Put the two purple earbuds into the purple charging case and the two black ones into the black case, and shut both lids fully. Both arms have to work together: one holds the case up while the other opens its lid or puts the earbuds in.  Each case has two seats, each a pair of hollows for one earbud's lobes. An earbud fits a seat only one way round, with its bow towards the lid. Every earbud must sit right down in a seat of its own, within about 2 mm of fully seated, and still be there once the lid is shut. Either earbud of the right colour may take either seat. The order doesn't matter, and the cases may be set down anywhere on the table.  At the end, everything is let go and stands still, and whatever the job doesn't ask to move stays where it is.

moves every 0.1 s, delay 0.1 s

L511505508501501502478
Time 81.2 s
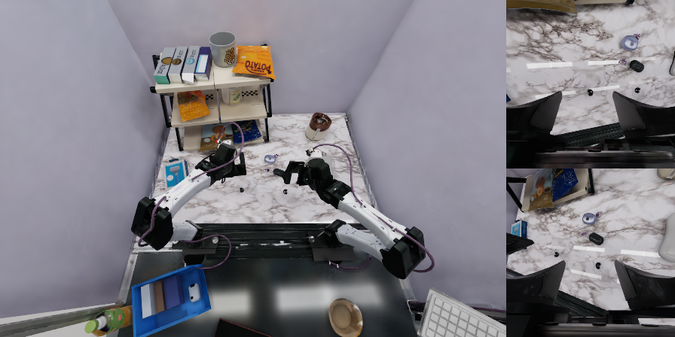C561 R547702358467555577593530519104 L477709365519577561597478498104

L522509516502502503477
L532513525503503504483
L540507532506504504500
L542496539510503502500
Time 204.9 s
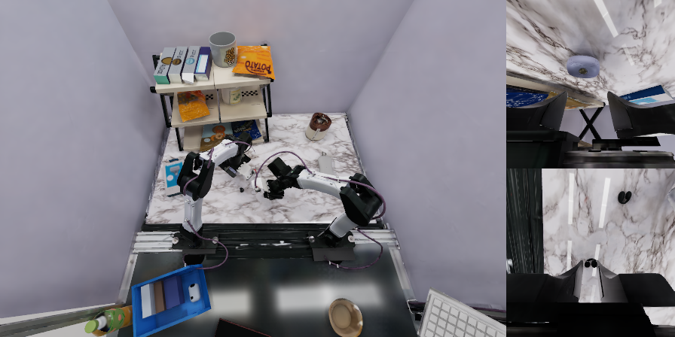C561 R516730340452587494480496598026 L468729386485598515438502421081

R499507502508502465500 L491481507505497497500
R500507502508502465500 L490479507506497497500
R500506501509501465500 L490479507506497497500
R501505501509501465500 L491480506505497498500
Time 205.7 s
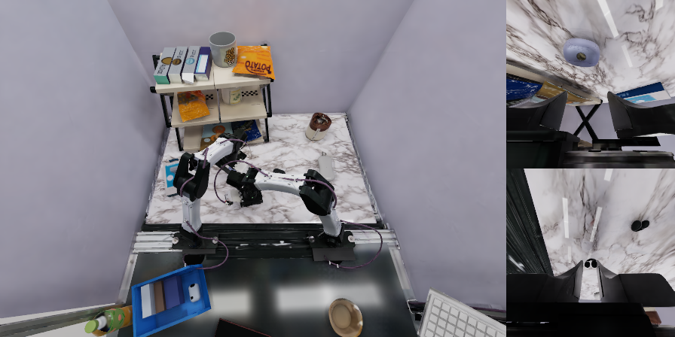C561 R502733335500600500472500596026 L463726388485597517443506418081

R511502502509499469500 L491478507506497497500
R513502502508498471500 L491478507506497497500
R518504504507499477500 L492479507506497498500
R519504507506499483500 L493481506505498498500
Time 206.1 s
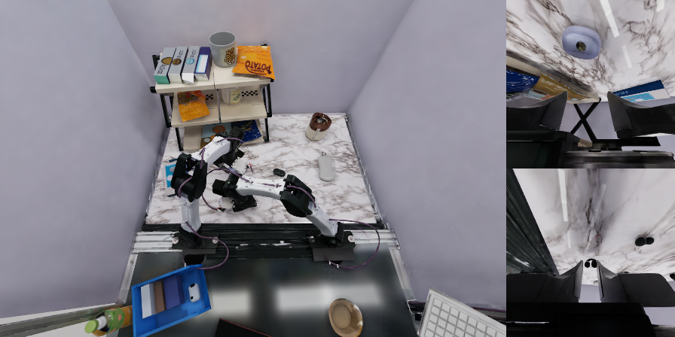C561 R499736333520598504470503595026 L460723389486597519445508417081

R519505509506500487500 L495482506505498498500
R516502511506499490500 L497482506505498498500
R514505510505499491500 L497482506505499498500
R514508510505499491500 L498481506505499498500
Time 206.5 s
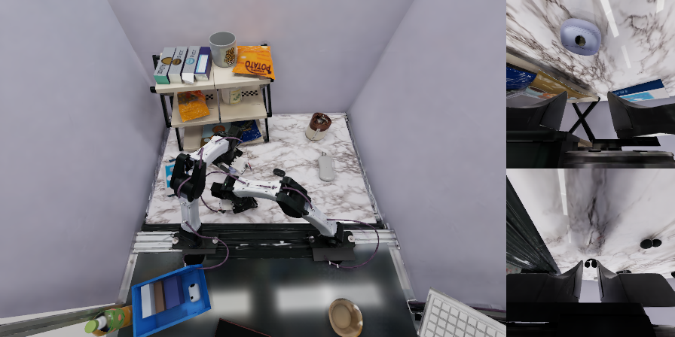C561 R500737333524597504471503596026 L459723390486597519446508416081

R514511510505499491500 L497481506505499498500
R514513510505499491500 L497480506505499498500
R512511510505499492500 L498480506505499498500
R511508511505499493500 L499481506505499498500
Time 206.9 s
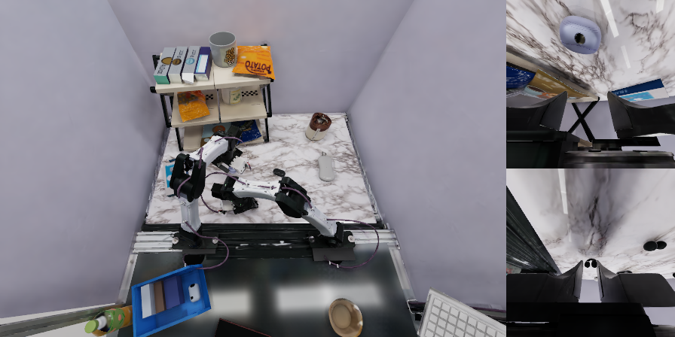C561 R501739332525597504471504596026 L459723390485597519447508416081

R510505511505499493500 L499481505505499498500
R511505511505499493500 L500481505505499498500
R511504511505499493500 L500481505505499498500
R511504510505499493500 L500482505505499498500
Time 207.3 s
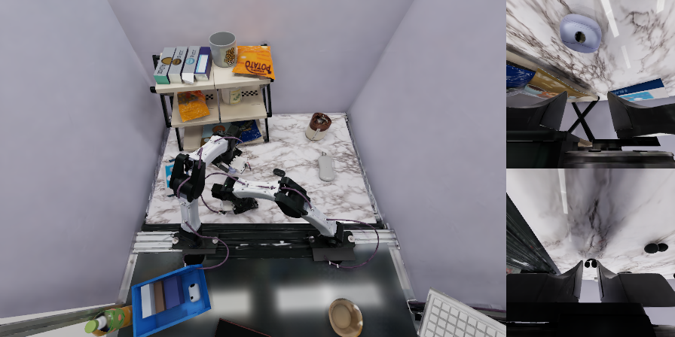C561 R501739333526597505471503596026 L459722390486597520447510416081

R510504509504499494500 L500487505504499498500
R508502507503499495500 L500494503
R506500504502499497500
R505500503501499497500 L500503500
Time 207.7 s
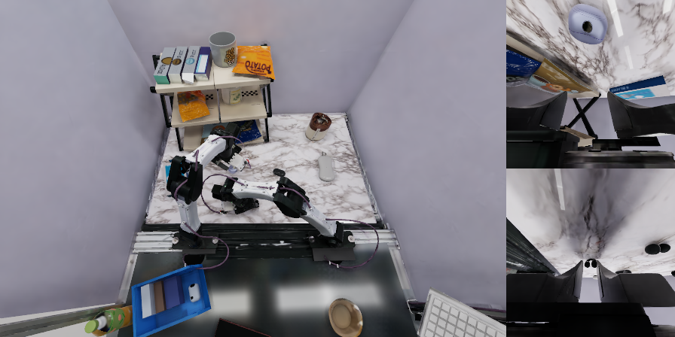C561 R502740334529595508470501595026 L458718391487596524448514416081

R504500502 L501503500
R503500501 L501503500
L501503500
L500502500
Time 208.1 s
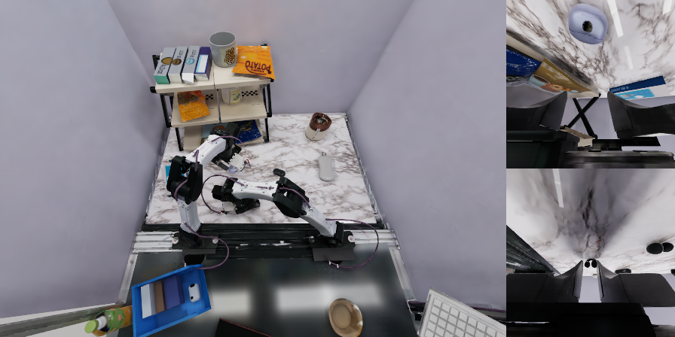C561 R503740334531595509470501595026 L458718391487596524448514416081

L500502500
L500502500
L500502500
L500502500
L500502500
L500502501
L500502500
L500502500
hold
L500502500
hold
R499499500500500501521
R499499500500500501521
R499499500500500501517
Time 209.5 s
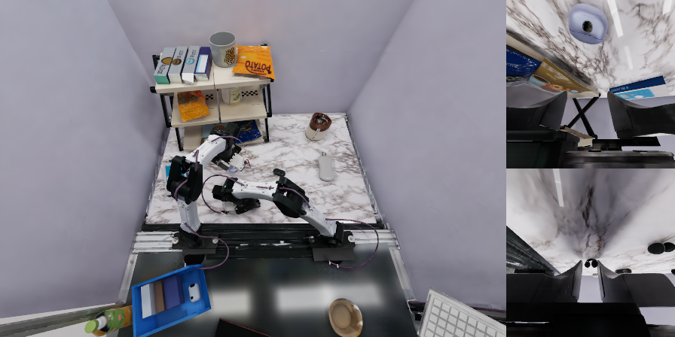C561 R504740334531595509470501595046 L458718391487596524448514416081

hold
hold
hold
hold
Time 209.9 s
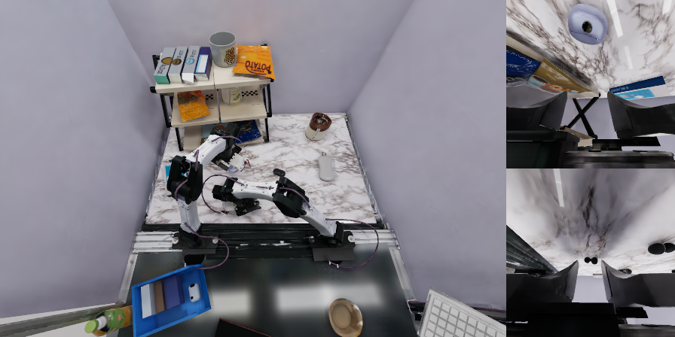C561 R504740334531595508470501595047 L458718391487596523448514416081

R498487500
R498475500
R503471507500495501500
R509470514500490501500
R520474524500483501500
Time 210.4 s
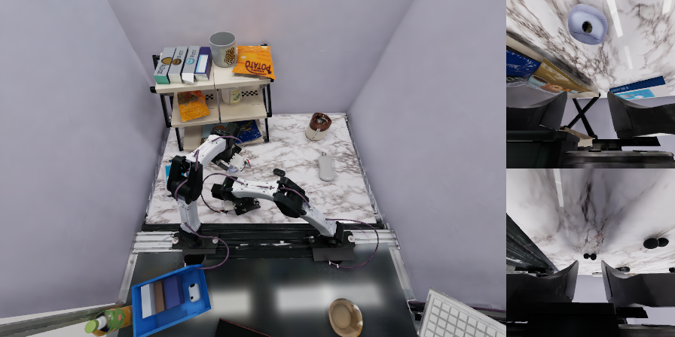C561 R503738335531595508468502595047 L458718391487596523448514416081

R527475532501478502500
R527478540502474504500
R522483545503471506500
R510487536504476506500
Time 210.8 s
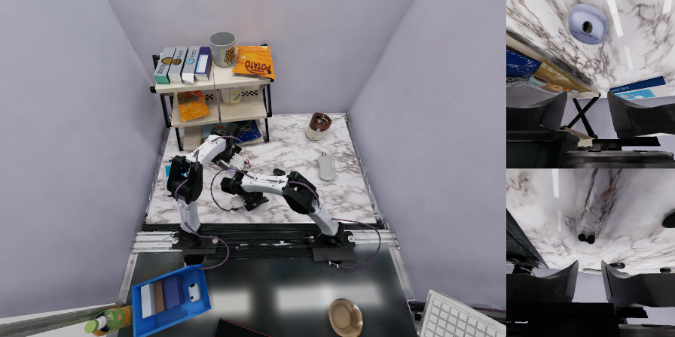C561 R515734343531595510450507587047 L458718391487596524448514416081

R509491537504476506500
R510492538504474506500
R509492532504478505500
R513489537504477505500
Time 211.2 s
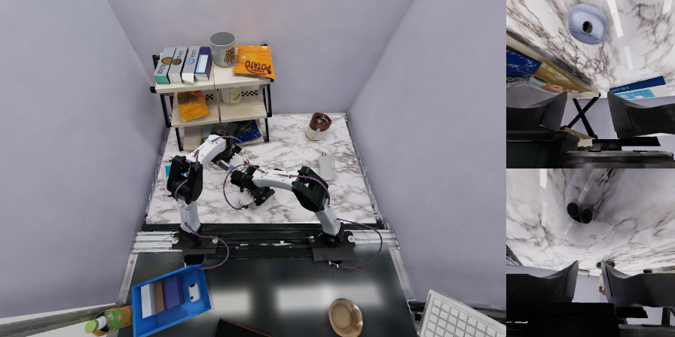C561 R522735352527595514434508574047 L458718391487596524448514416081

R510488540505476506500
R508490533505478505500
R508490532505480504500
R504490530505481504500
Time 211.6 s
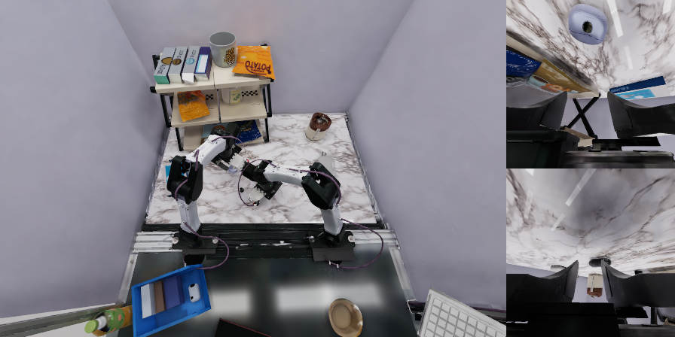C561 R528734360521596518422506562047 L458718391487596524448514416081

R503491526504482504500
R504490524504484504500
R500489519505488504500
R498489515505490504500
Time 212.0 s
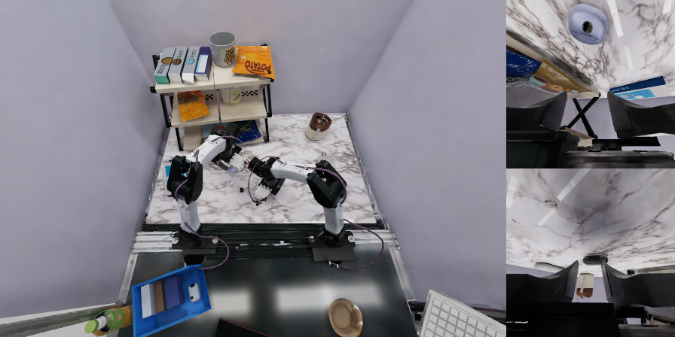C561 R531735366519596520415506552047 L458718391487596524448514416081

R497490513504491504500
R499490512504492503500
R501490513503493503500
R501490512504493504500
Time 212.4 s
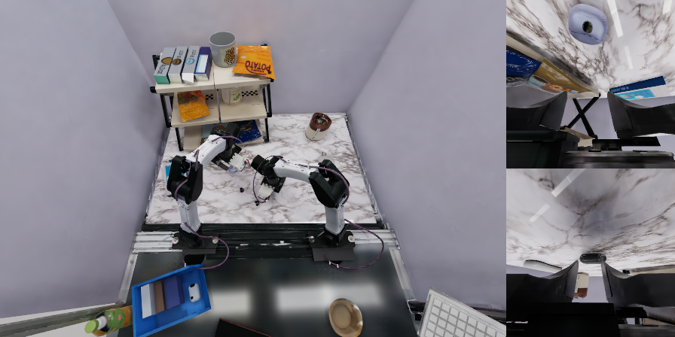C561 R532735369517596522410505544047 L458718391487596524448514416081

R500490512503493504500
R499490509503495504500
R496489508504496504500
R495489505504498504500
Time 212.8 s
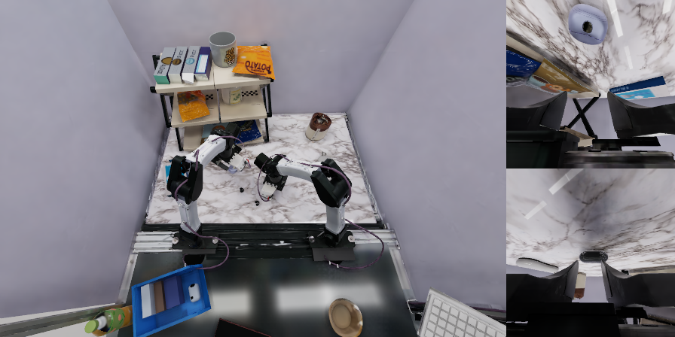C561 R534735371515596522408505540047 L458718391487596524448514416081

R494489504504499504500
R495489503504499504500
R495489503504499504500
R495490503503499503500
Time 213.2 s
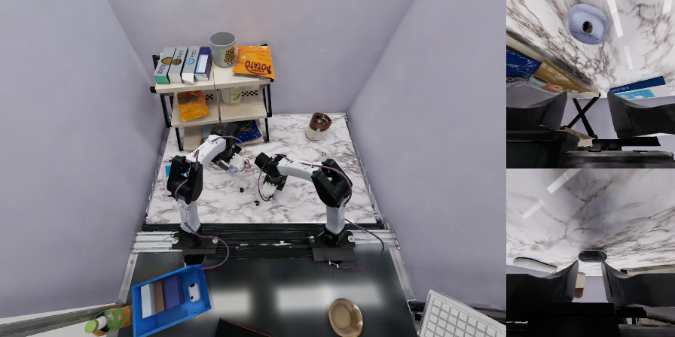C561 R533735371514596523408504539047 L458718391487596524448514416081

R496493502
R498499501
R498501500
hold
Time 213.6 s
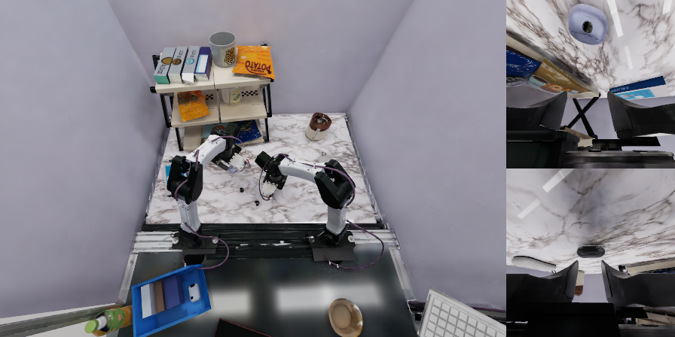C561 R533732372512596525408501539047 L458718391487596524448514416081

R499501500500500500540
R500501500500501500540
R500501500500501500531
hold
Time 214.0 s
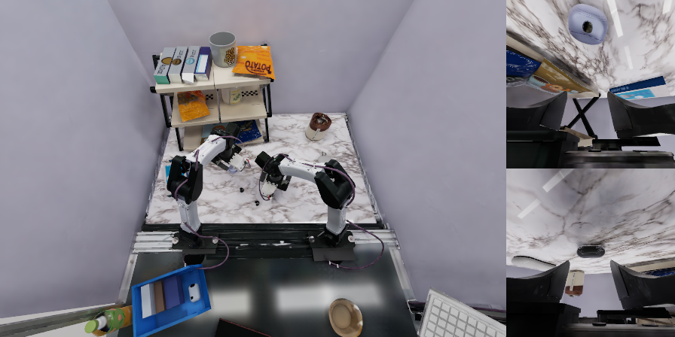C561 R533732372512596525408501539087 L458718391487596524448514416081

hold
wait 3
R502505504500499500500
R504510507
R504516507
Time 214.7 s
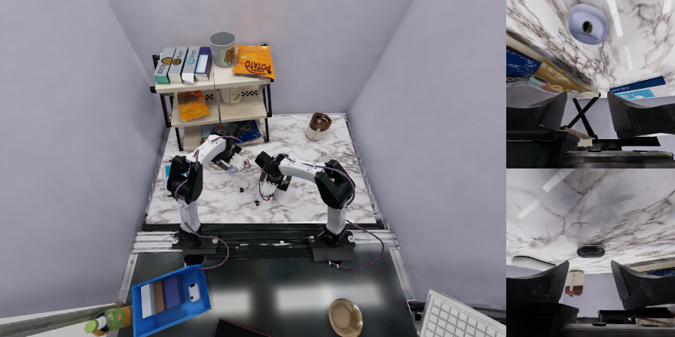C561 R532732372511596526408500539088 L458718391487596524448514416081

R505520505
R506523501498498498500
R505521499497498497500
R505519499497498498500
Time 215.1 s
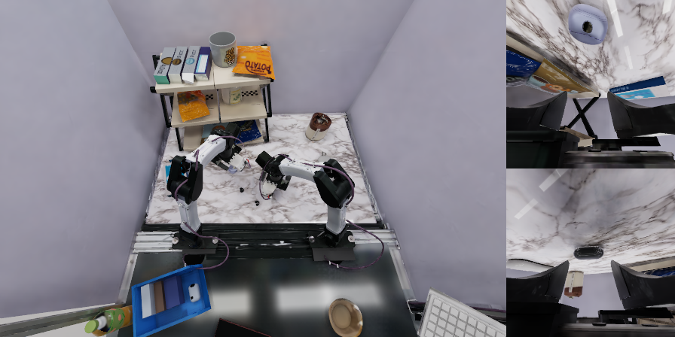C561 R532735374510596527408499538088 L458718391487596524448514416081

R505518500498498498500
R506519500498499498500
R506521499498499497500
R506520499497499497500
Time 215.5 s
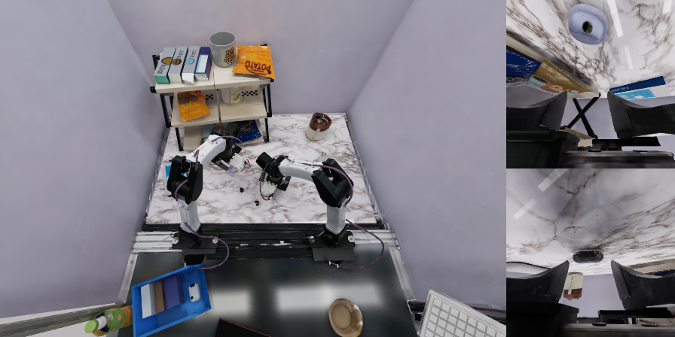C561 R532737374510596527408498538088 L458718391487596524448514416081

R506517498497499497500
R507514498498499498500
R507512498498499498500
R507511497498499497500
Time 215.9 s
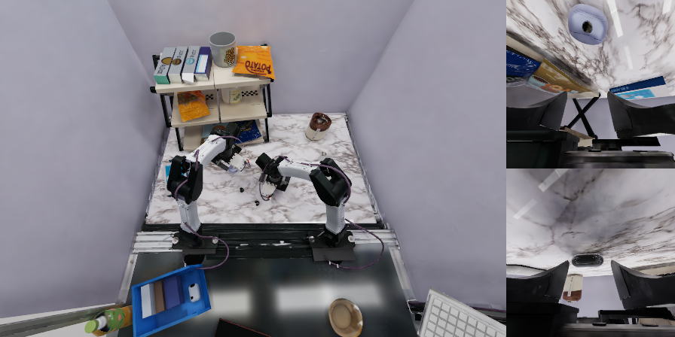C561 R532739374510596527408499538088 L458718391487596523448514416081

R506509498497499497500
R506509498497499498500
R506509498498499498500
R505507498
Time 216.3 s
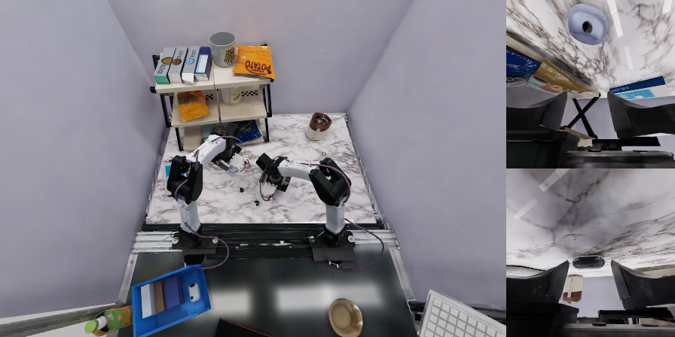C561 R533740375511596526407500538088 L458718391487596523448514416081

R502504498
hold
hold
hold
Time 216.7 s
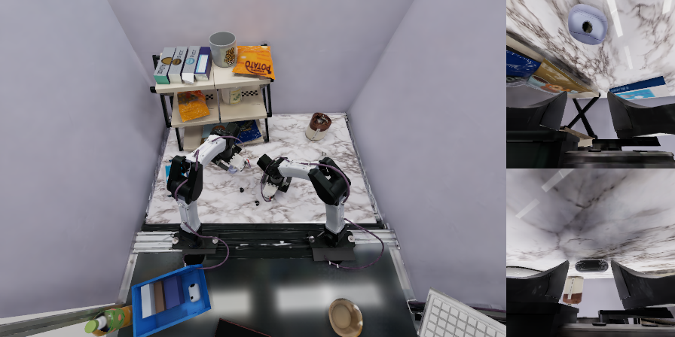C561 R534742374512596525407501537088 L458718391487596523448514416081

hold
R499499500500500500460
R499499500500500500460
R499499500500500500460
R499499500500500500460
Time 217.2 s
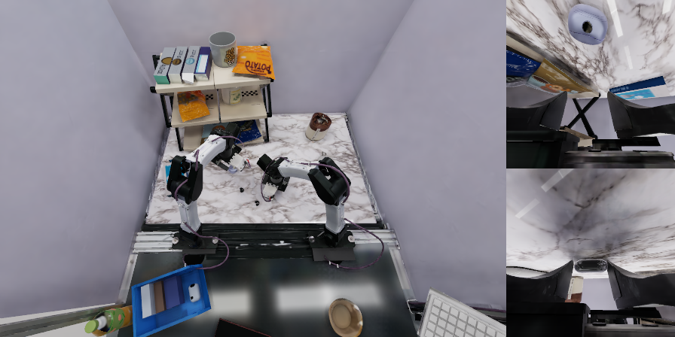C561 R534742374511596525407501537069 L458718391487596523448514416081

R499499500500500500460
R499499500500500500460
hold
R499499501
R499499501
R499499501
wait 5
R500492500 L502497499500496498460
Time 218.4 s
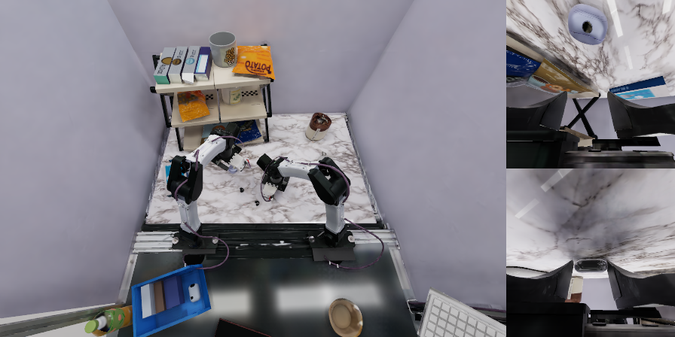C561 R534742374511596526407501537069 L458718391487596523448514416081

R500484499 L503494497500492495460
R498478496502500499490 L506489495500486492460
R498475492505499498490 L508484493500481489460
R497474488508499497490 L512478492501477486460
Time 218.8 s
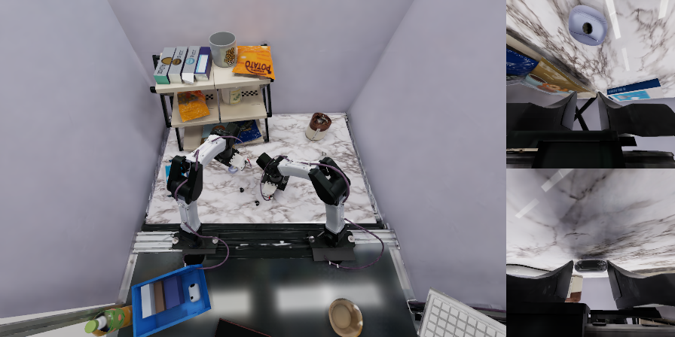C561 R533740374512596525407502537069 L458718390488597522456515411023

R494470487512499496490 L515475490502474484477
R494471487514500495490 L517474486502473483500
R496474487514501493490 L519471482502473482500
R497477489514502491490 L522466480503473482500
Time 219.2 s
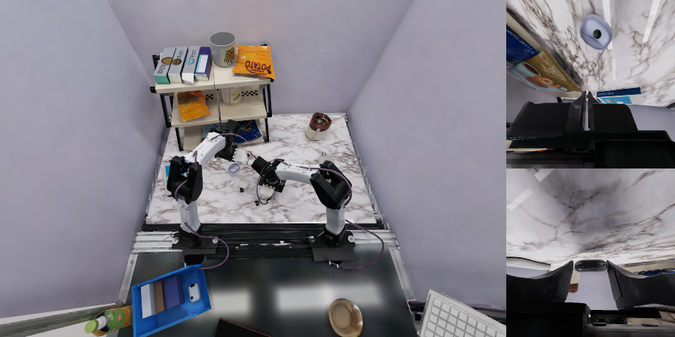C561 R528734370514593534406502533069 L460715387493598520480518404000

R496477491515503491490 L526460479505473481500
R494476493516503491490 L529456479506473480500
R491476496517503491490 L530456478505473480500
R491479496516503490490 L529458478505472480500
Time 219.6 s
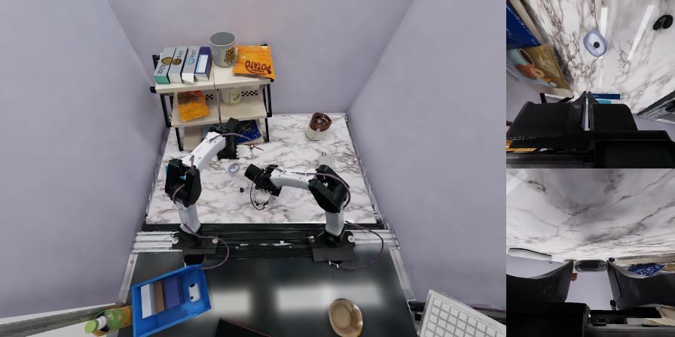C561 R523729367519587545405504532069 L465708382501598522507522403000

R492483495516504489490 L528460478504472480500
R494483495515503488490 L528461477504473480500
R494481495516503489490 L528460477504473480500
R494478496516503489490 L529459477504473480500
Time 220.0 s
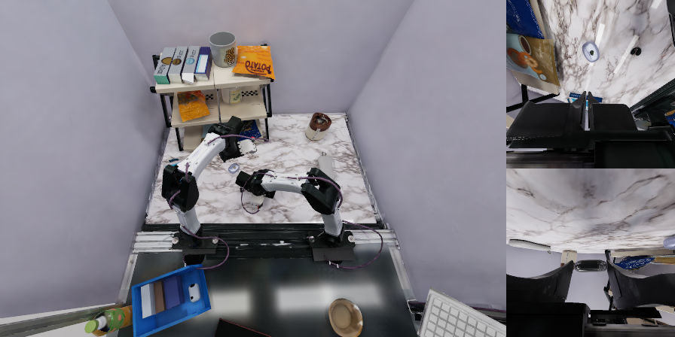C561 R518727365525581553406507533069 L470703376507597524530521407000

R494478496516502489490 L529460477504472480500
R493478498516502489490 L529461477504472480500
R494478498516501489490 L528463476504472480500
R494477499516500489490 L528465478504472480500
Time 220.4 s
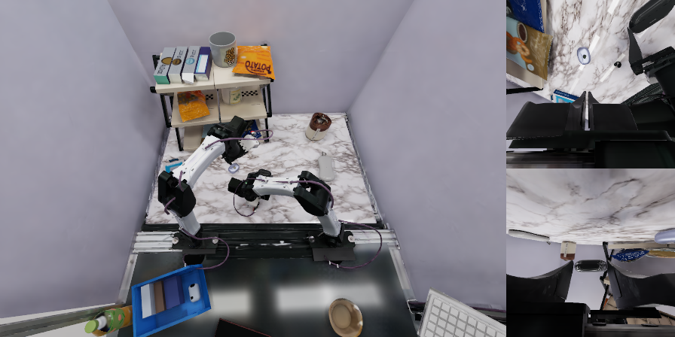C561 R513722363531572562407510535069 L477696369513595529557516420000

R495476499517499490490 L528467480504472480500
R494475499518498490490 L528472482504472480500
R493475499518497491490 L527476485504471481500
R490475498519497491490 L528479487504471481500
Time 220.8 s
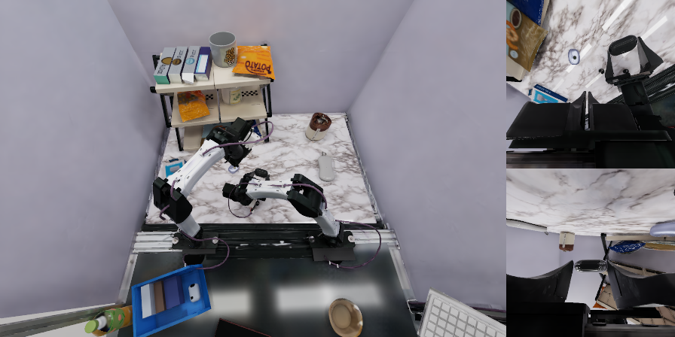C561 R509719363534562570407512535069 L485690362520592533577507436000

R489475497519497491490 L527481490504471481500
R488475496519496491490 L526484492504472482500
R488475495519496491490 L525486494504473483500
R489475494519496491490 L520493496505478485500
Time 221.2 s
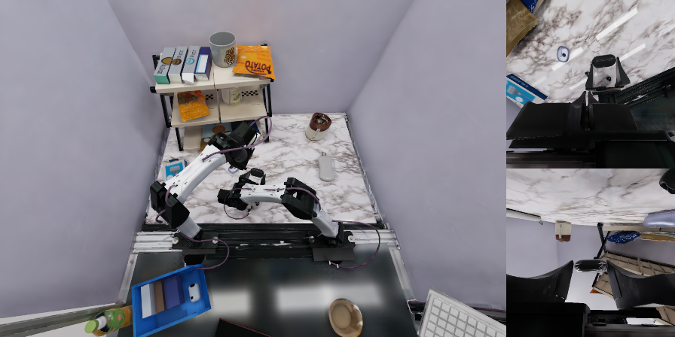C561 R504715361535551579407513533069 L491689358522590537590496456000

R489475495518496492490 L516498499505484488500
R492478496516496493490 L511498501506489491500
R496481497513497494490 L510496504506492492500
R497482498511497495490 L509494505507495493500
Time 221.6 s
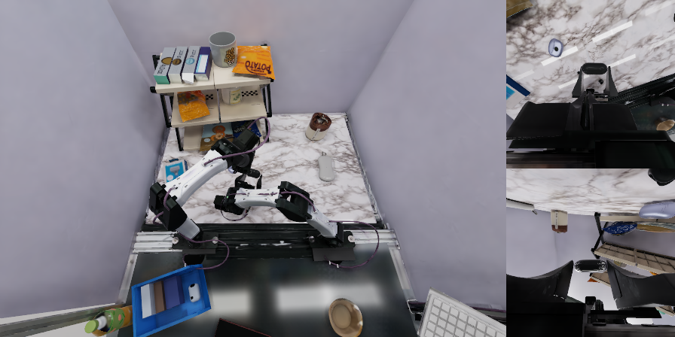C561 R501712360535541584406513532069 L494693355521590539594492468000

R497484499510497495490 L508494505507497494500
R497485498509497495490 L507494504507498495500
R497486498508497495490 L508494504507498495500
R496487498508497495490 L507494504507499495500
